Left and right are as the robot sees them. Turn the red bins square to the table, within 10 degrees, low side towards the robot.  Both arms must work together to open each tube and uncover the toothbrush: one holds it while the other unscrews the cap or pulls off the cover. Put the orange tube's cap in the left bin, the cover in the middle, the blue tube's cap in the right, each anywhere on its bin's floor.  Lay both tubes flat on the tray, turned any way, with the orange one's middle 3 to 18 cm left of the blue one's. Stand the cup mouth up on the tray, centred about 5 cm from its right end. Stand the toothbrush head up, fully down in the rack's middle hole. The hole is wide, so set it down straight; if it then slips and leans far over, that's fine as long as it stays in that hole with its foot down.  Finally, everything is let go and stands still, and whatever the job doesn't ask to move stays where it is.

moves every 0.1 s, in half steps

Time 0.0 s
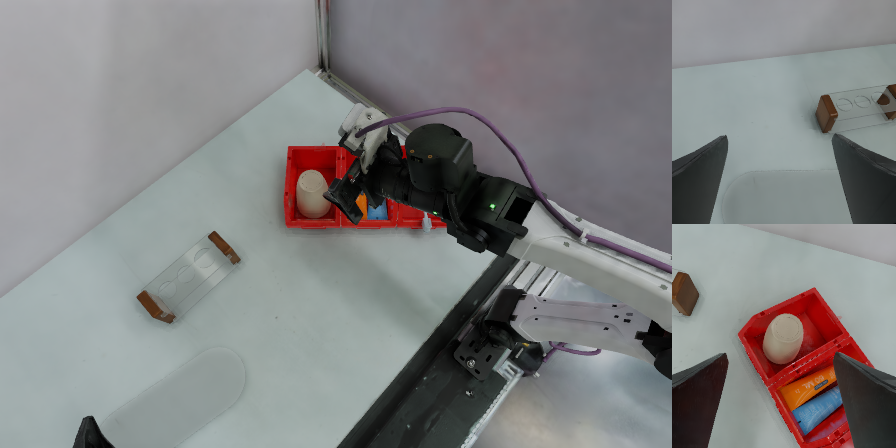C566 R498629331421534552551487585087 L409627234442508581581498558087

R496508504496502496487
R491516511492502491487
R480532522482506481490
R471536533475510477500
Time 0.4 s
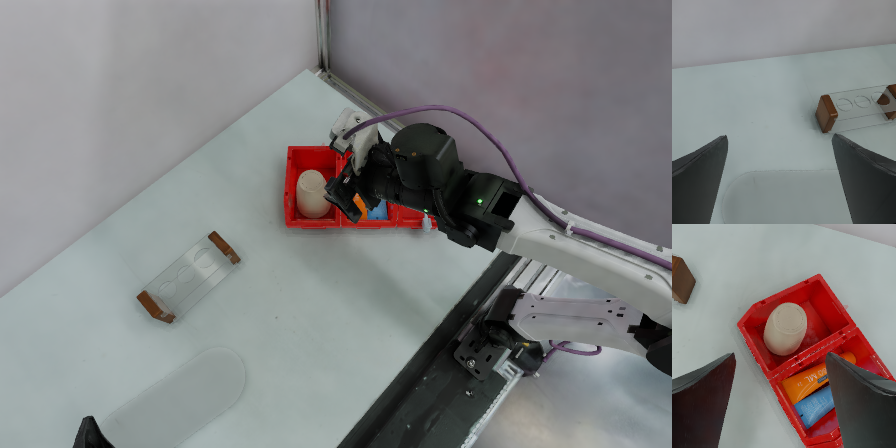C566 R497634331424541550550488586075 L409627234442508581581498558087

R464530540472512474500
R466536543468514472500
R472540543468516469500
R475546543467516468500
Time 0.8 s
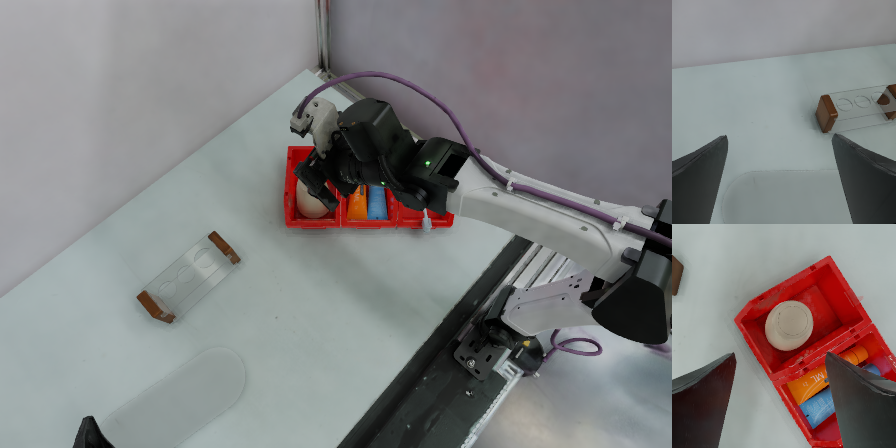C566 R489643338435561545552493585074 L409627234442508581581498558087

R480548540466518467500
R485544536468516469500
R494532528474514475500
R501524521478514480500
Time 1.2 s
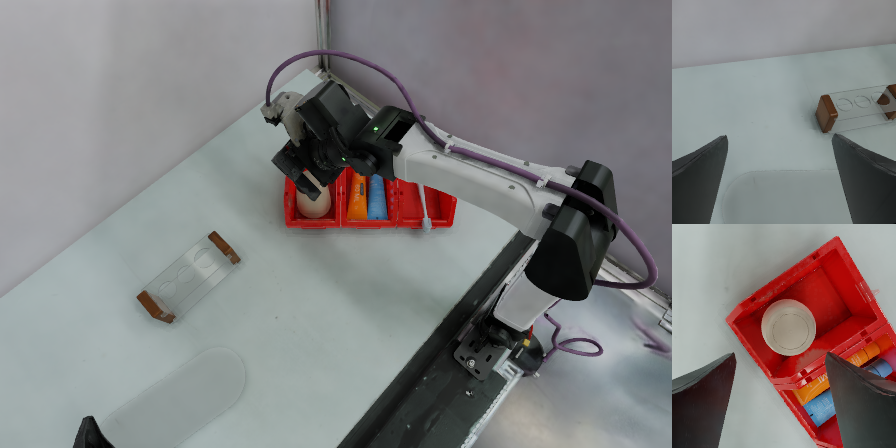C566 R484651343447577537556498583074 L409627234442508581581498558087

R501516518482512481500
R498510518485512484500
R498510518486510485500
R504510516488510487500
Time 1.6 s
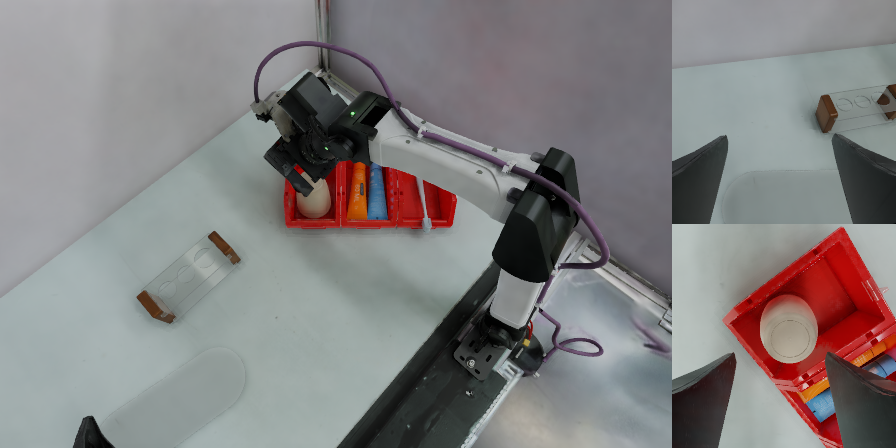C566 R482654345455583532558500582074 L409627234442508581581498558087

R505504514490508490500
R505502514493508493500
R502502514493508493500
R500502517493508493500
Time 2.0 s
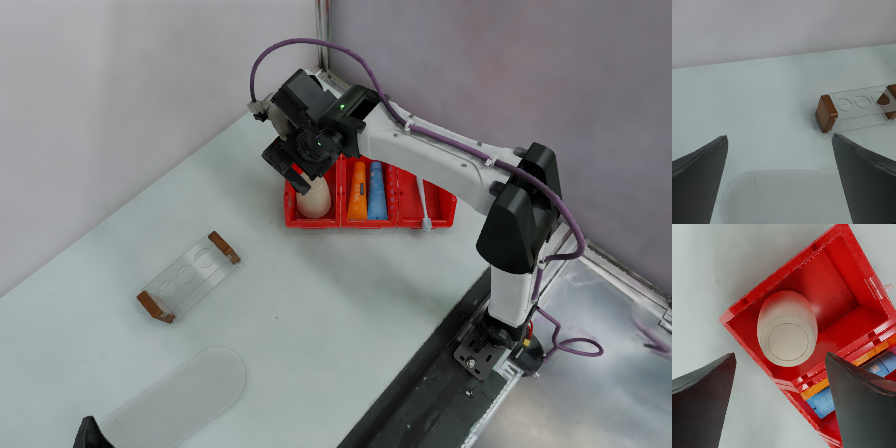C566 R482656346459586530559500581074 L409627234442508581581498558087

R500500517493508493500
R504498513495508494500
R508494509497506497500
R508490506499506499500
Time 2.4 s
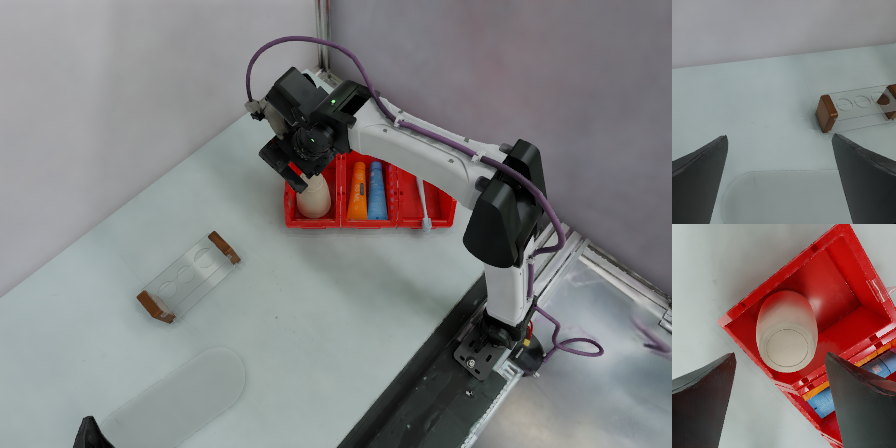C566 R481657347462588528560501580074 L409627234442508581581498558087

R507488507
R505488509
R504490510
R503494509
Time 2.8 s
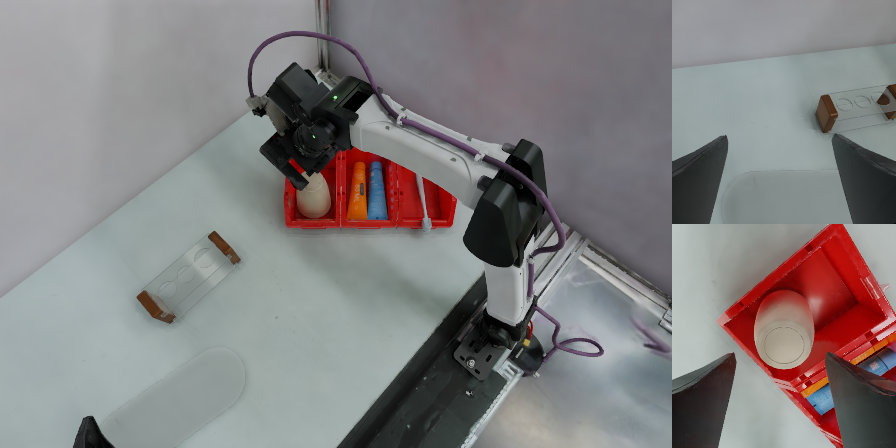C566 R482656348462588529561501579074 L409627234442508581581498558087

hold
hold
hold
hold
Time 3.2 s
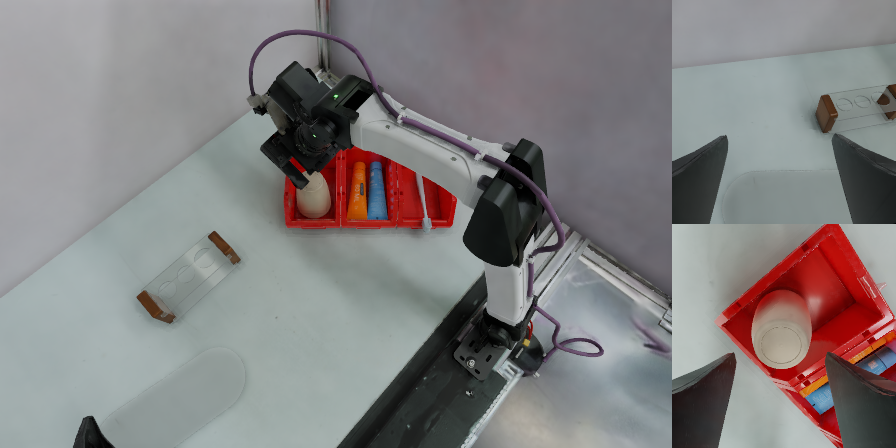C566 R482656348462588529562501579074 L409627234442508581581498558087

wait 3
R499512499
R499524499
R499548499
R499572499
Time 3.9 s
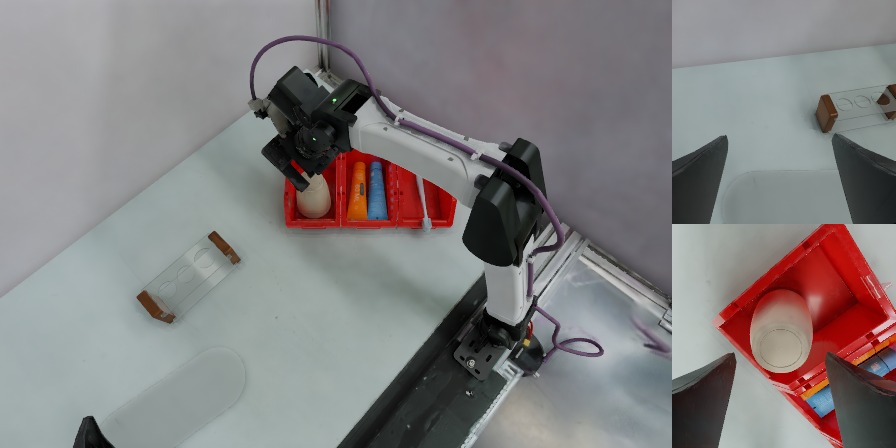C566 R483660348464589528562501579074 L409627234442508581581498558087

R497572500
R493560504504498504500
R487540510507498507500
R488530508507498507500
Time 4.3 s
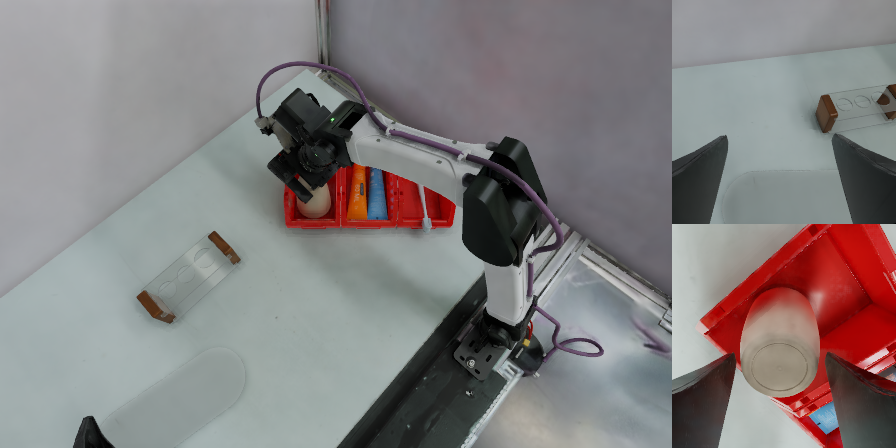C566 R483669347464589527562501579074 L409627234442509581581498558087

R490518507505498506500
R493512504
R494508503503498503460
R497510500501498501460
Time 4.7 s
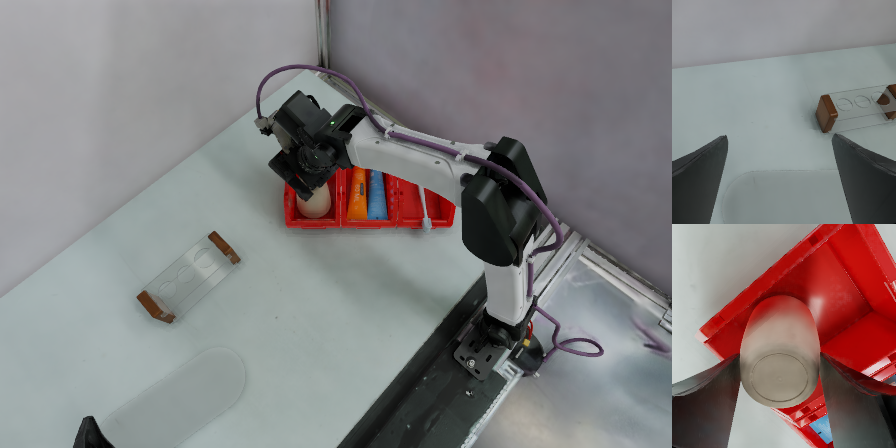C566 R482670348463588529562501579062 L409627234442509581581498558087

R499510499501498501460
R499510499501498501460
R499510499501498501460
R500510497500500500460
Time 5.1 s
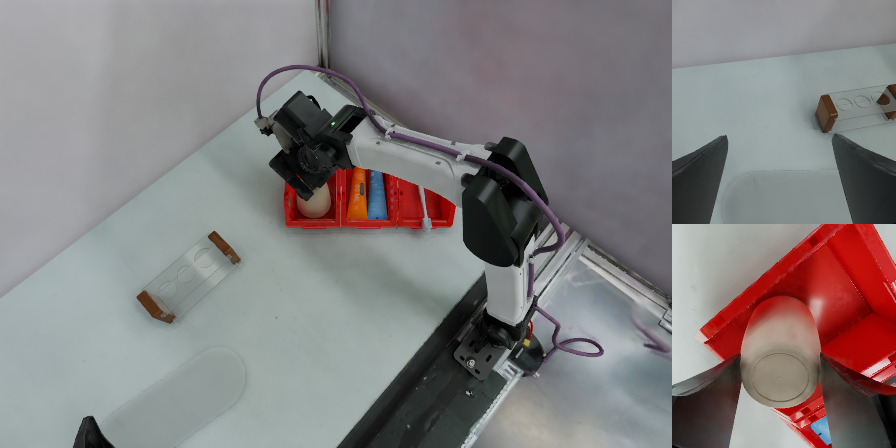C566 R482670348462588529562501579061 L409627234442509581581498558087

R499502499
R499494499
R500466500 L505500506500502494460
R500438500 L510502510503506489460
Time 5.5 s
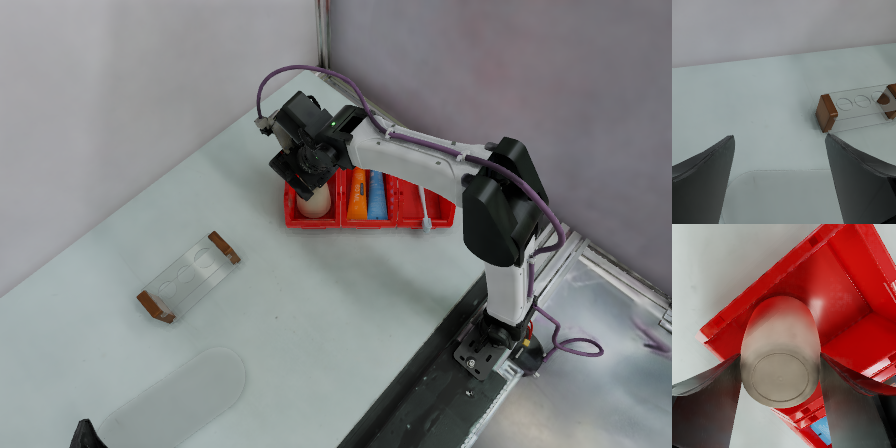C566 R482669348462588529562501579061 L409627233442509581581497558062

R499408499 L516502517503510480460
R500386500 L525496526506514475486
R504382496 L530490532506516472491
R510416490 L526476530509514478500
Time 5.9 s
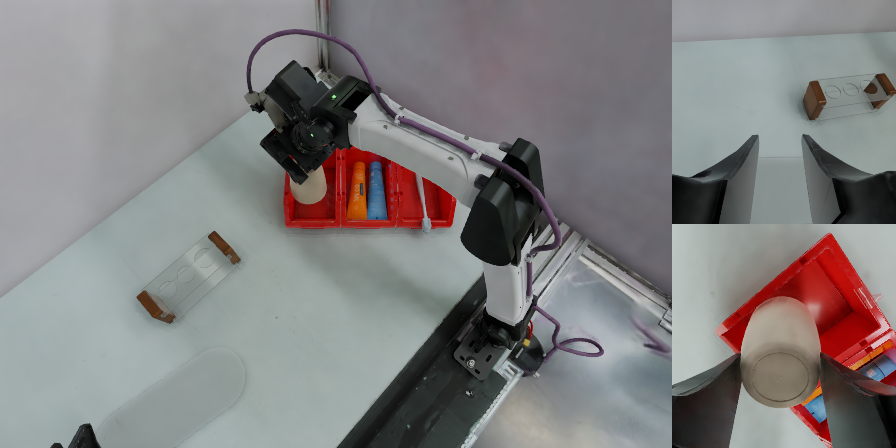C566 R481656350461587531562500578061 L411632235446516582582489556036

R509426475487498501490 L533468538512518475500
R508428459479498509490 L538470541512520466500
R502440441467500520490 L547474549514524459500
R496454429460502530490 L552474552514526454500
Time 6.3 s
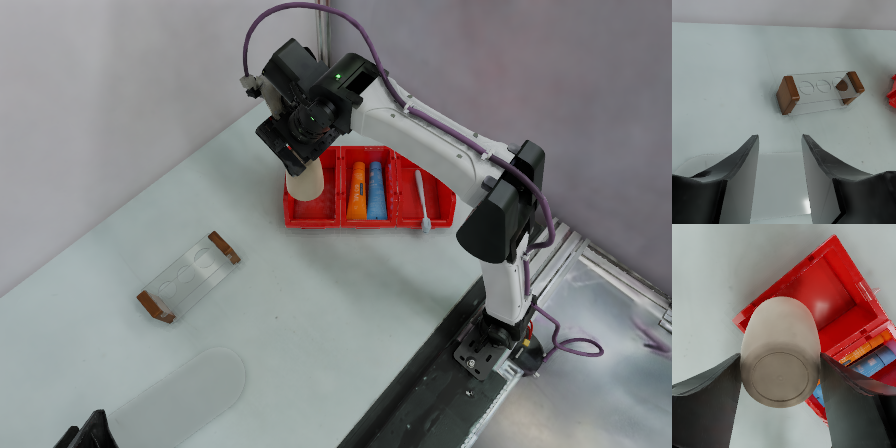C566 R480647347457587525562508578061 L415631240455522587582473549036

R495468419452502534490 L555476552514528451500
R494462415452502540490 L557476551516528449500
R482442417456502550490 L557472551516528449500
R475432422459504555490 L559472551516528449500
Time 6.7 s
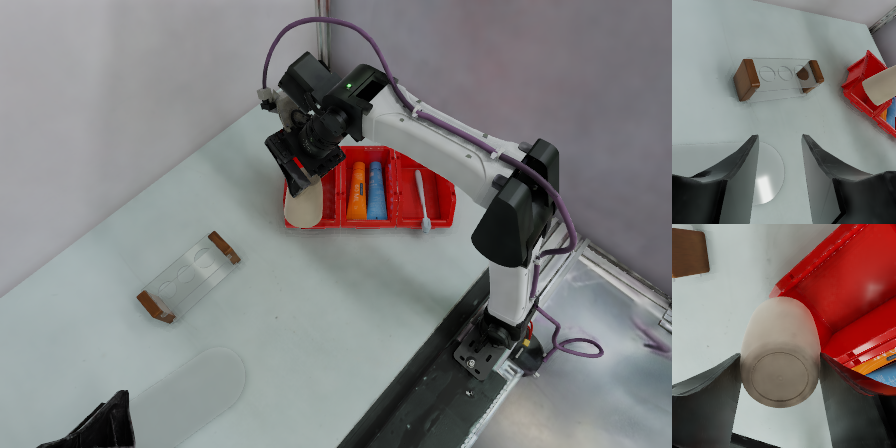C566 R481651336449586506562532571061 L421633246470528591577451540036

R471428423460502557490 L558470553516528449500
R467430424459502558490 L558468553517528451500
R465434425457502557490 L558466553518528450500
R467434427457502557490 L557462551520528451500
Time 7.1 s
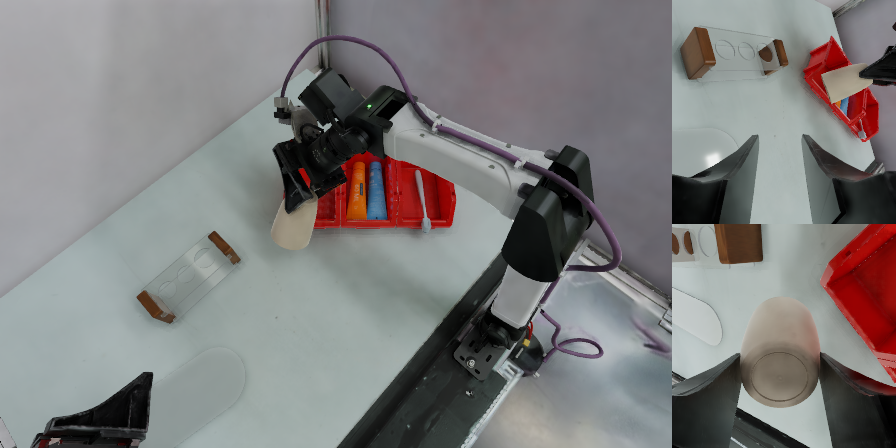C566 R479651326434575492557557559061 L428636253487531594564431532036

R465430428457500557490 L555456552521528452500
R467424430459500558490 L554450554522528454500
R467420430459500558490 L554448554524528455500
R468420428460500560490 L554446554524528455500
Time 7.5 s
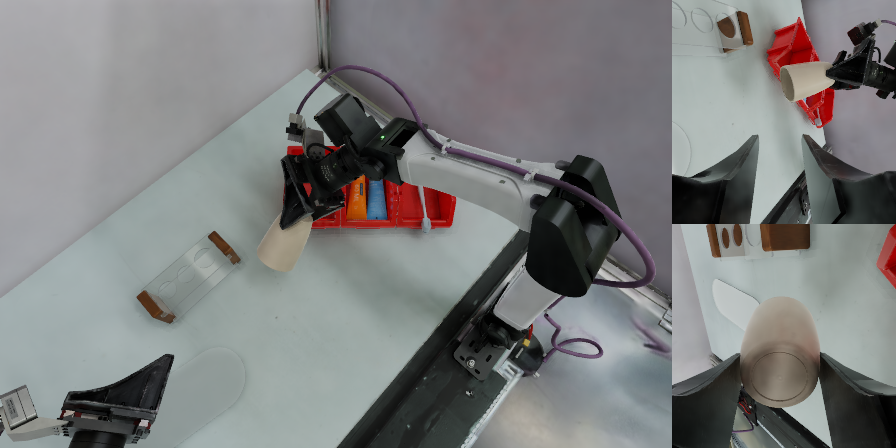C566 R477651317421559482548577542061 L435637259504529596547415523036

R468418428459498561490 L552446552524528455500
R468416428459498561490 L552448552524528455500
R467412424462494561490 L550450549522528457500
R468410428466494560490 L548450545522526460500
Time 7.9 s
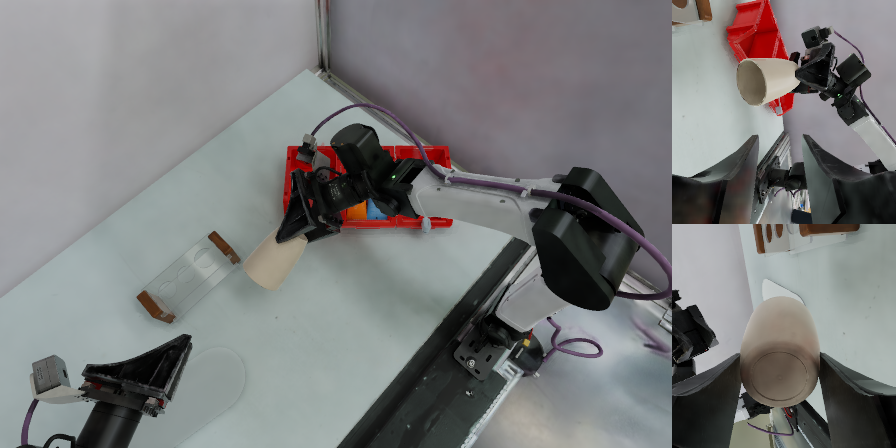C566 R474652308411538477534592521061 L441637266519521596526405516036

R475408441475492552490 L539452535519522468500
R480408453482494548490 L535452528519520474500
R484412460486494543490 L530456523518518478500
R488424459486492538490 L529462522516516482500
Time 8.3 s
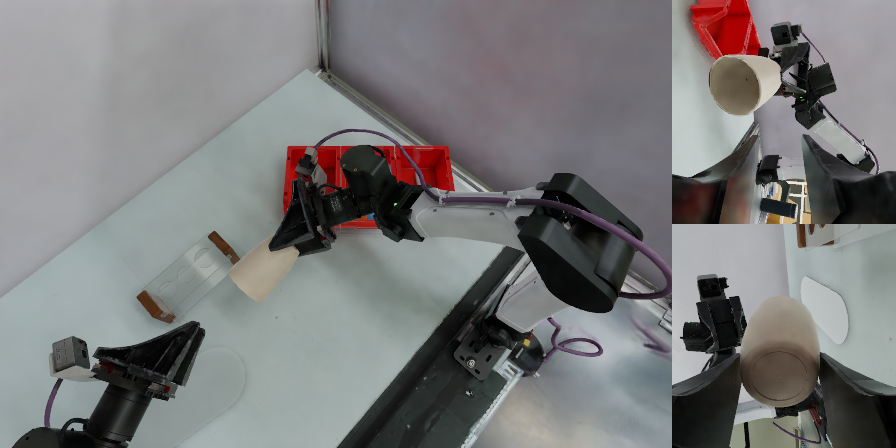C566 R472648302405521475519598509060 L445635270527513595512401510036

R491434462488492534490 L526468519515516483500
R491440464489492529490 L525470515512514486500
R492452469489492527490 L522472515512514486500
R492464469489494524490 L525474515510514488500
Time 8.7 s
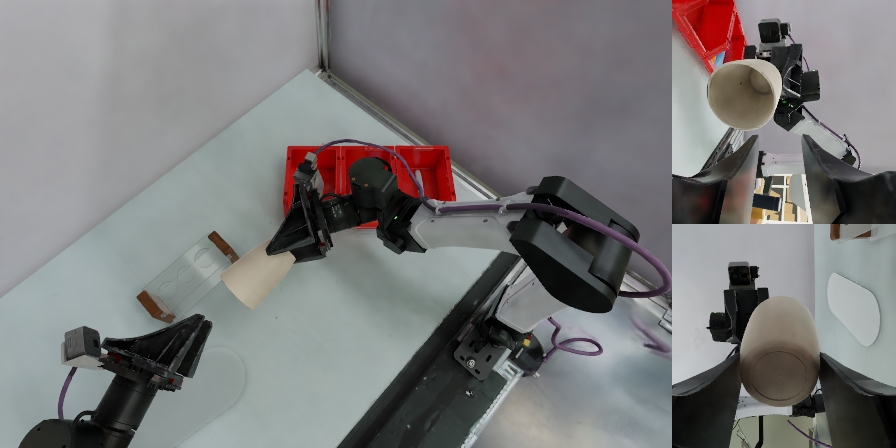C566 R471643299404509474509600502060 L447634273532508594503400507036

R494470473491494520490 L524476513510512490500
R494470479495496515490 L518478510510510493500
R493466487498496513490 L514476506510508499500
R495470491501498510490 L511478503508506500500
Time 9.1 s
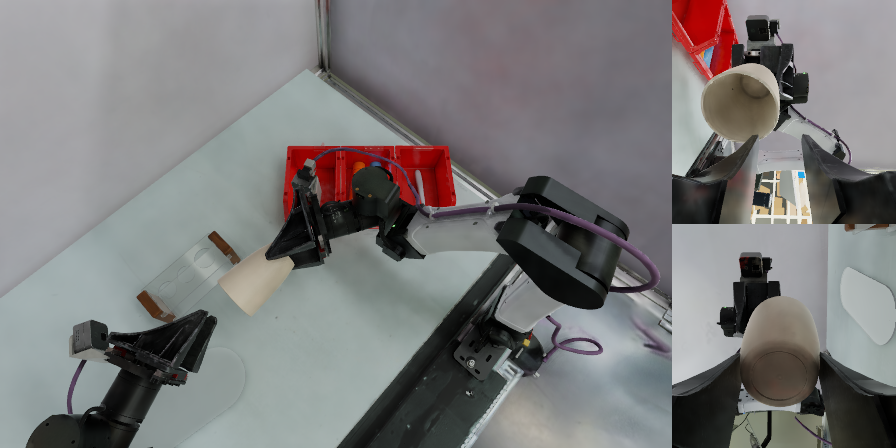C566 R471642296404504472504600498060 L449633274534505594499400505036

R496476493503498509490 L510482502507506502500
R496480493501498507490 L510484502506506503500
R496480493501496507490 L508486503506506503500
R496482493503498506490 L506490503
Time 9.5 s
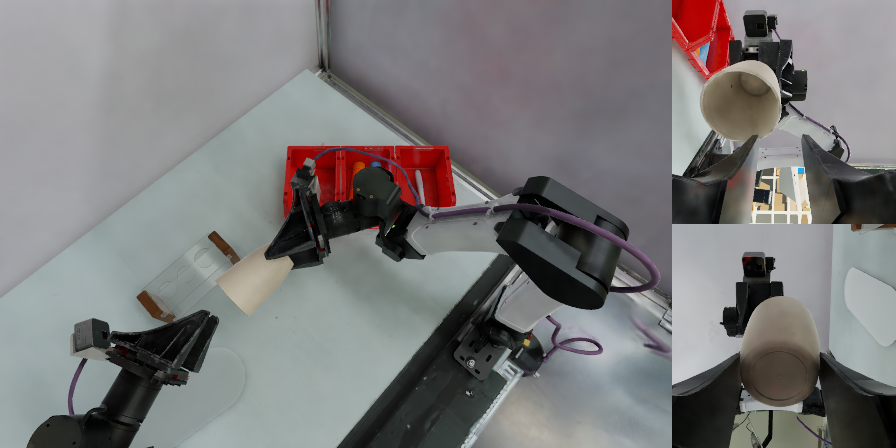C566 R470641296404502472502600498060 L450632274536503593499400504036

R497486494 L501490504
R497490497 L498490504
R499490501 L497490503
R499490501 L499494501
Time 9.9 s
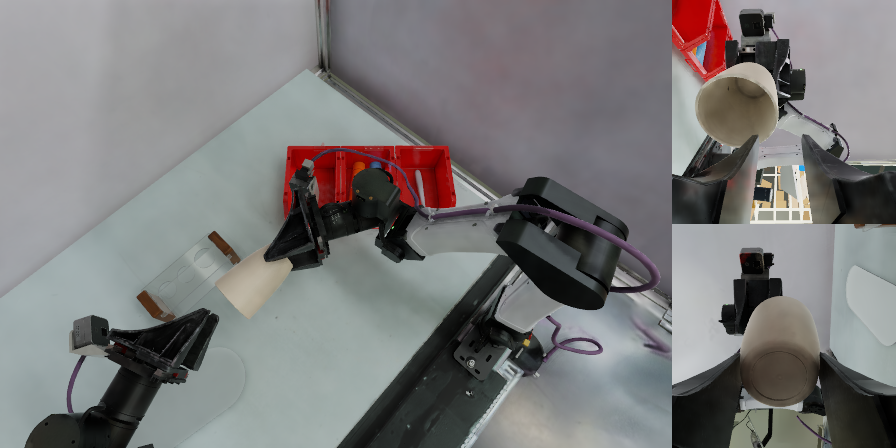C566 R470641295404502471502600498060 L450631274537502593500400502036

R499490501
R499490501
R499490501
R499492501
R499492501
R499492501
R499494501
R500494500
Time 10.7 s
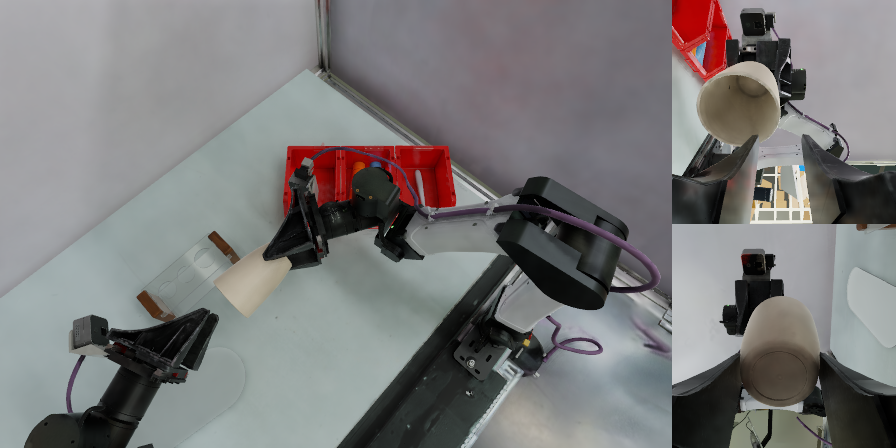C566 R470640295404501471501600499060 L450631274537502593500400502036

hold
hold
hold
hold
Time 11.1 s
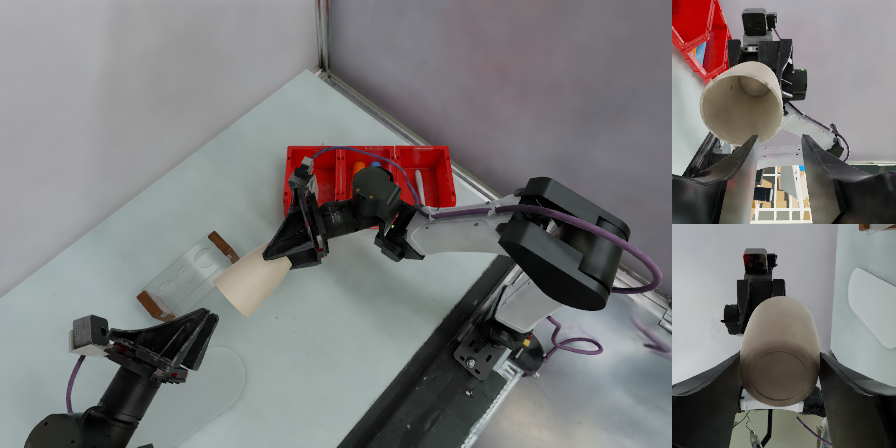C566 R470639295404501471501600499060 L450631274537502593500400502036

hold
L504502510
L511502520
L523504539500500497500
L530506555
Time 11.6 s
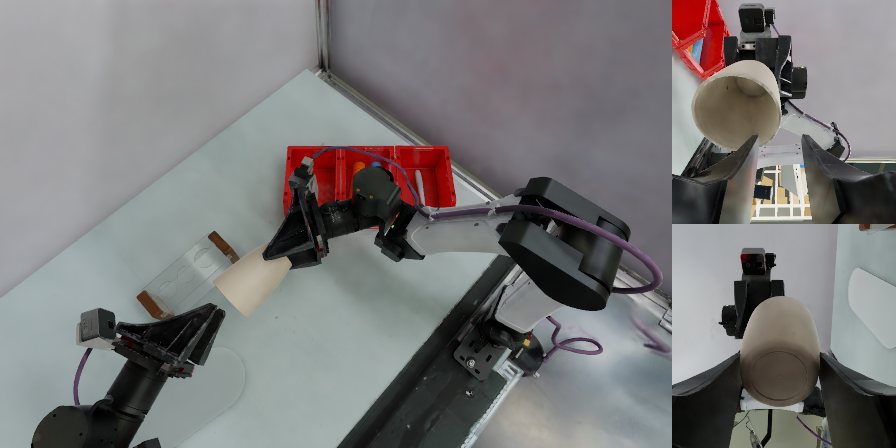C566 R470639295404500471501600499060 L454631277539502592500400502036

L532508557
L530504555500494497500
L519498543501492499500
L510496534501492499500
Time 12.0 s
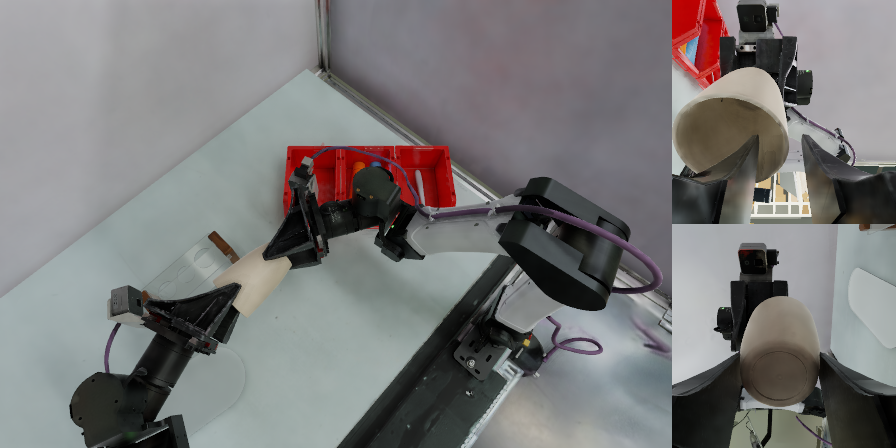C566 R470639295404500471501600499060 L460632284540502591500400503036

L499498523501492499500
L493500515500494500500
L491502511499494499464
L491504508499496499464
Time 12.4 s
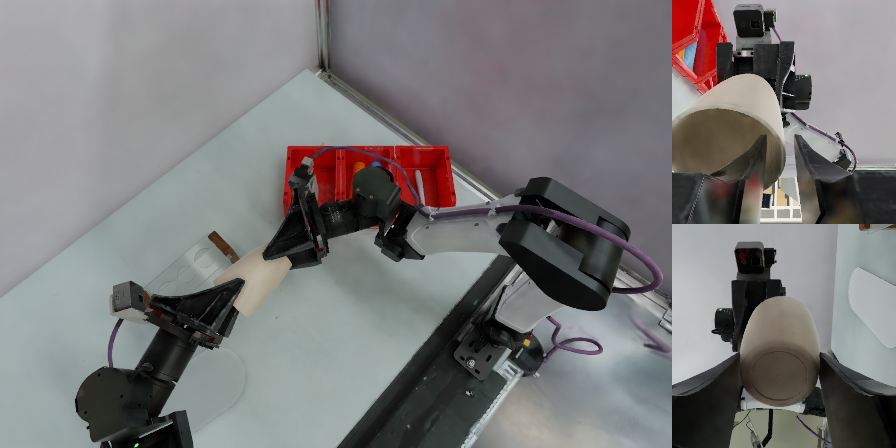C566 R470639295404501471501600499060 L460631286538502592501400502015

L493506507499496499477
R500506500 L496504504499498496494
R500506500 L497504506499498496494
R500506500 L497502503499500496494
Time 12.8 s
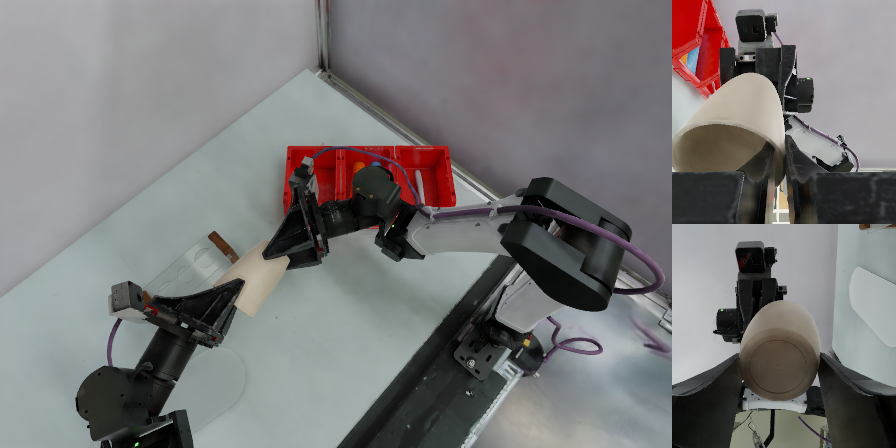C566 R470639295404501472502600498060 L460632286538502593501400502006

R500504500501498501525
R501502499501498501525
R501502499501498501524
R500504500
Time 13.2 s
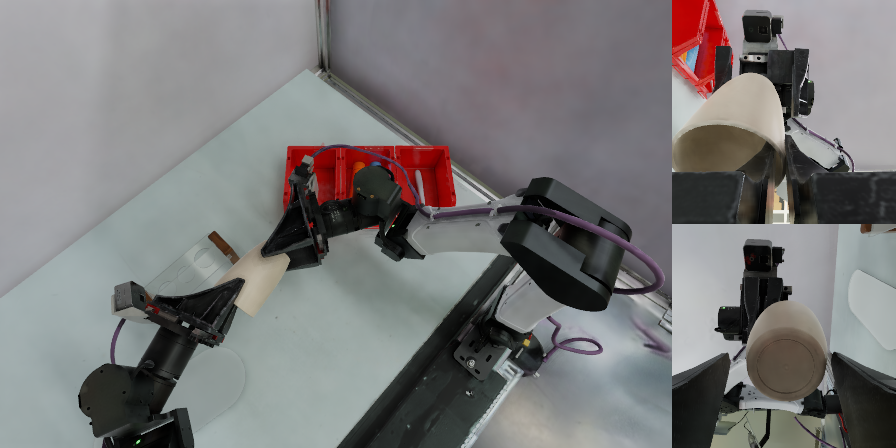C566 R470639296404500472500600501084 L460633286537503593497400504006

R500506500 L501494499
R500508500 L501494499504500504494
R500508500 L500494500
R518508505 L486494485503500506494
R535508511 L475496471501500507494
R554514531500504483464 L467502459491502520494
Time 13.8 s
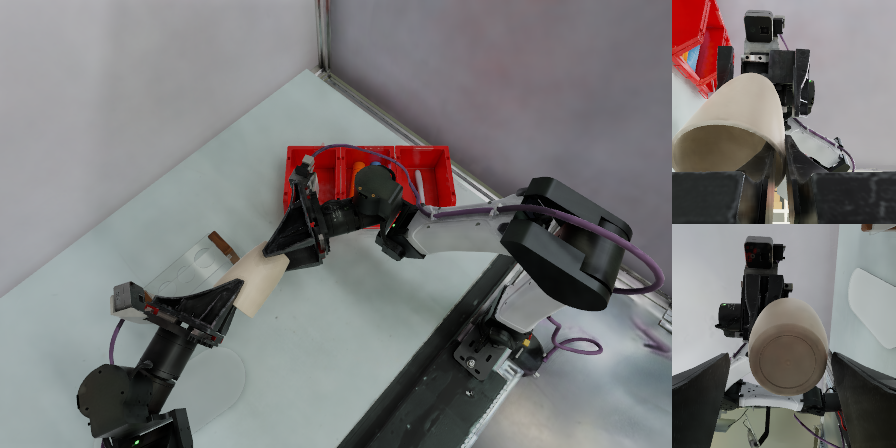C566 R471639296404500471500600501079 L458633286537504593498400505006

R569516550504510472464 L463508449482504531494
R557510540506508475474 L477502456484506526494
R543518537508508468500 L490502460481510532494
R527534538507508458500 L498514463475512535494
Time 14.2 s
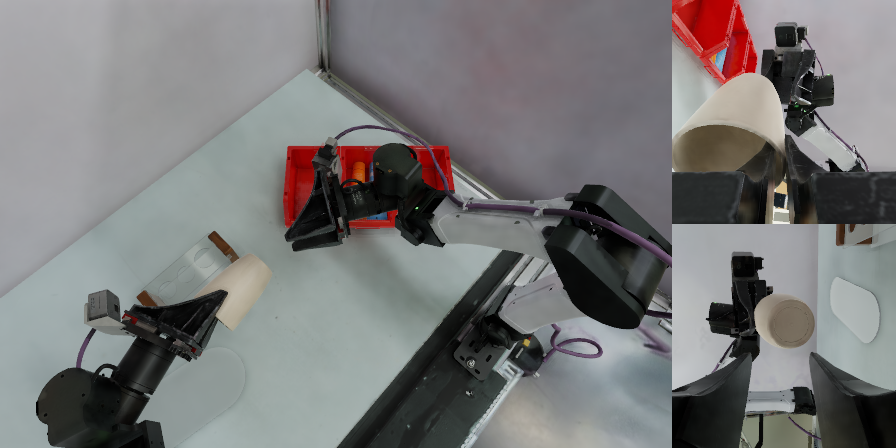C566 R478638304403508478507600505048 L453633282536513592509401511006

R524538552509512448500 L497528462466512540494
R531534562511516445500 L496528457463512543494
R536538562513518441500 L493532455462510544494
R539546559512518439500 L493538452461508546494
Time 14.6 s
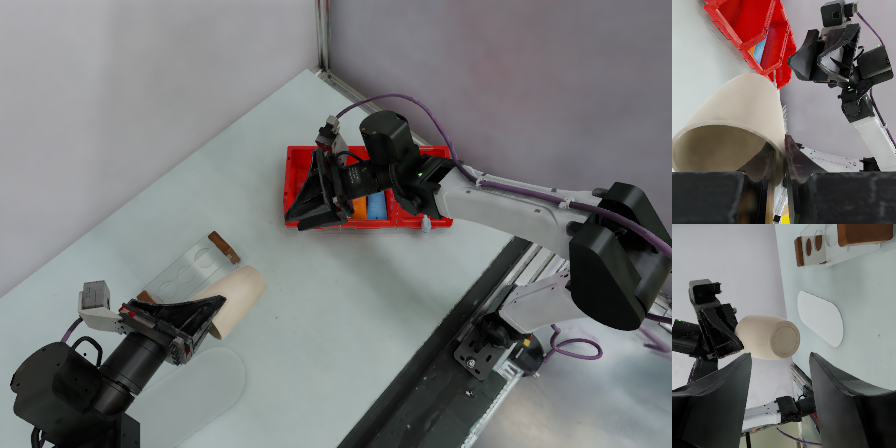C566 R479639314406531486530595512048 L452635280536535586531408525006

R544552558512520437500 L494544450458508546494
R544558558510520435500 L494546450458508546494
R544566561508522432500 L496548452456510544494
R548566562508522432500 L498554455456512544494
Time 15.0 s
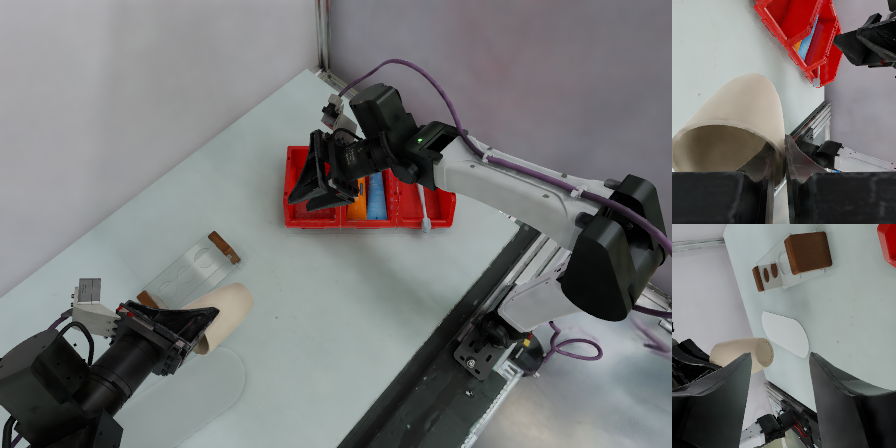C566 R481642324415553498552584517048 L450636275527555579551422537006

R551562562509522434500 L498564455454512544494
R553558562510522435500 L494572456452510543494
R555554564510522435500 L491572453452508543494
R556552562510524435500 L490570454452508543494
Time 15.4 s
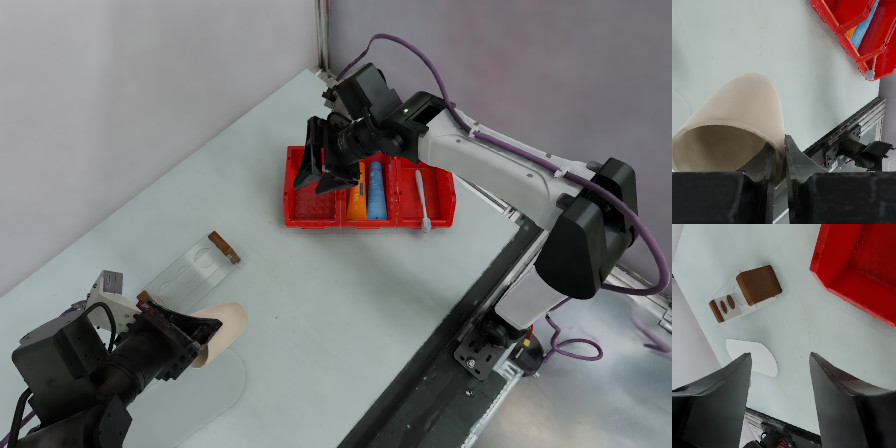C566 R483646334431572511573567517048 L449642272517573566567442547006

R559554562509524437500 L487568454454508544494
R562554560509524437500 L486566456455508545494
R562554560510522435500 L483568456455508545494
R563554558510522435500 L481568457455508545494
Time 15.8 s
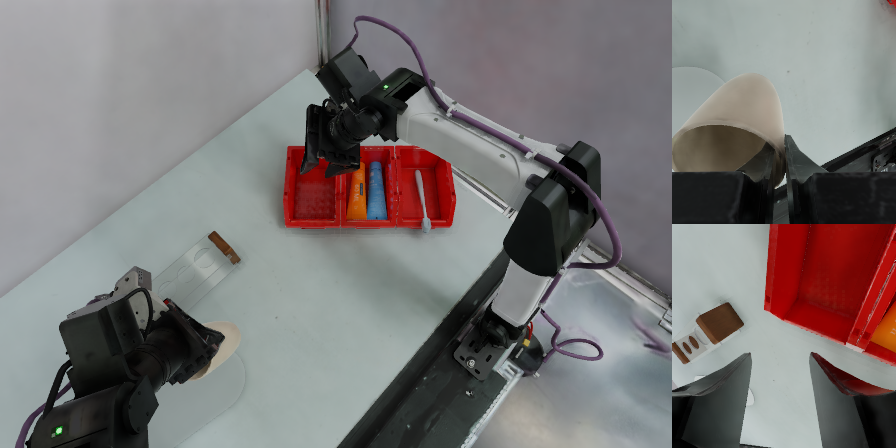C566 R486650344449583522586549513048 L448649268504585553577464552006

R565554557512522437500 L480570458456508544494
R568552551510520438500 L478566460459506541494
R561542536507516449500 L481552463467504534494
R556536527506514453500 L483540467472502526494
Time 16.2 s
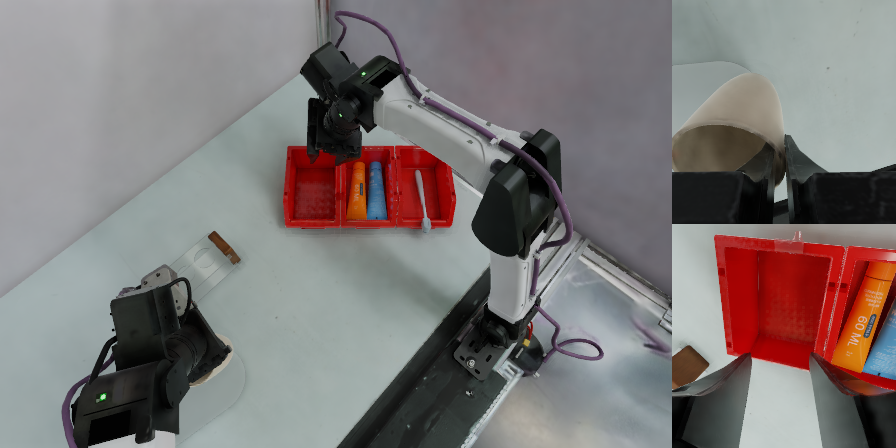C566 R491656355471590532596528508048 L447656266489591540584487552006

R552530520504512460500 L487532469477502519494
R546526517504510463500 L489530471480502514494
R542526512502510468500 L494530473481502509494
R541524508501508469500 L497528473483502508494
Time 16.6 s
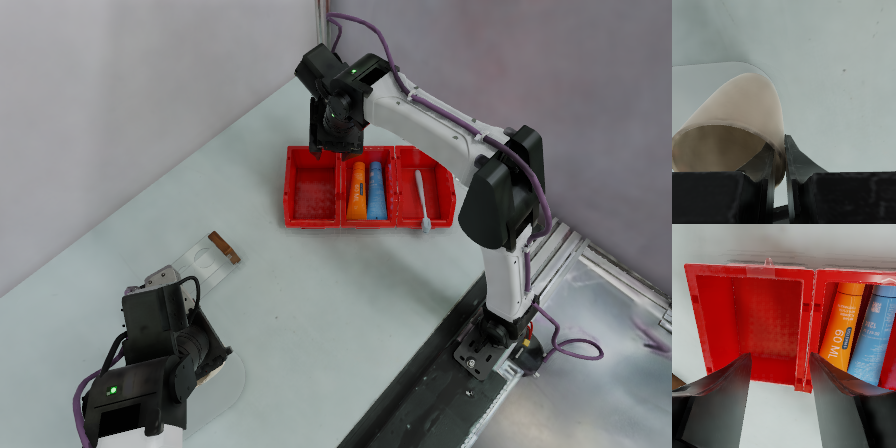C566 R494660359485592536599515503048 L445658265483592536585495553006

R537518504499506473500 L498528474484502507494
R534516501501506475500 L499526473483502505494
R534516501499506476500 L501526475484502504494
R534516501501506475500 L501526475484502504494
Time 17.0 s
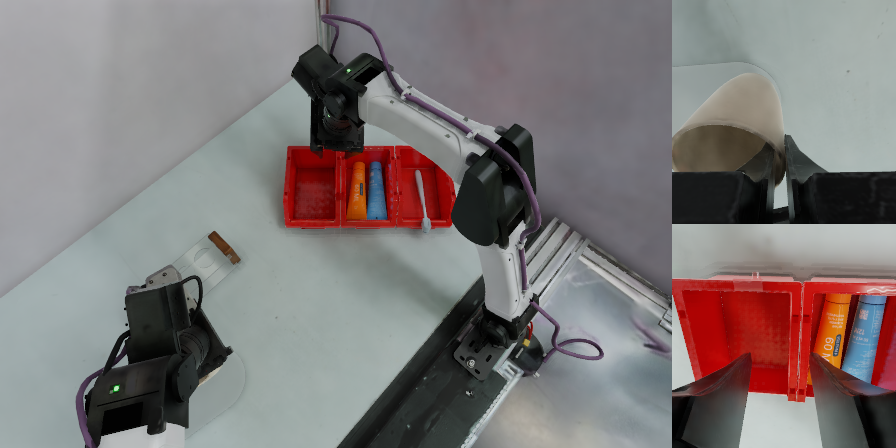C566 R495661362491592539600510502048 L445658265481592535585497553006

R532516502499506476500 L501526475486502502494
R530514497499504479500 L501524475486502502494
R529510492496504482500 L502524476487502501494
R527508488496504484500 L502522479489502500494
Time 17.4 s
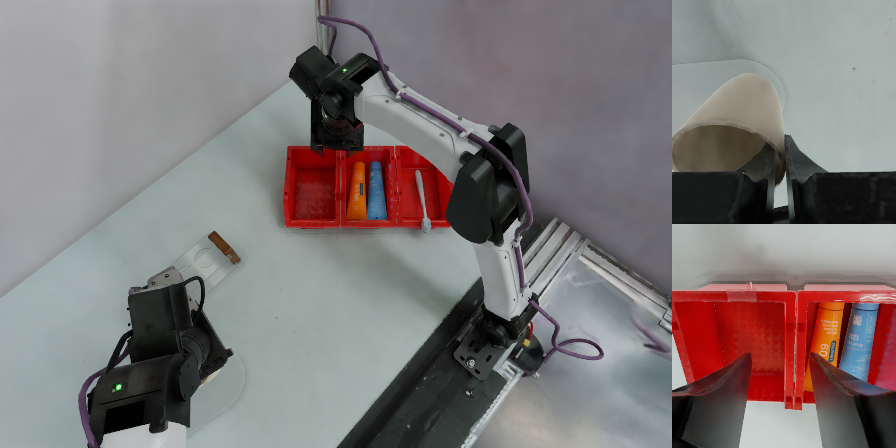C566 R496662363494592540600506501048 L445659263480592533585500552006

R527508488496502484500 L503518483490502498494
R526508487496502484500 L502510490
R526508487495502486500 L500504497
R522508488496502487500
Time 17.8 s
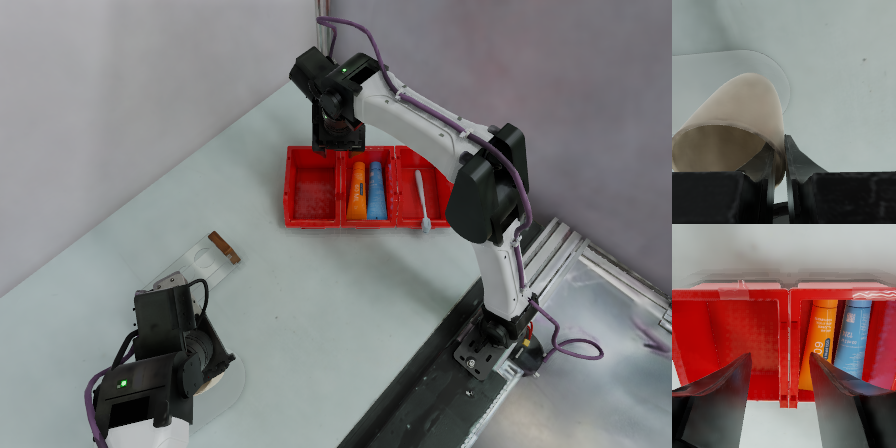C566 R498662362497592539600503500048 L445661261481594529586502551006

R516506491497502491500
R510504496
R504502499
hold
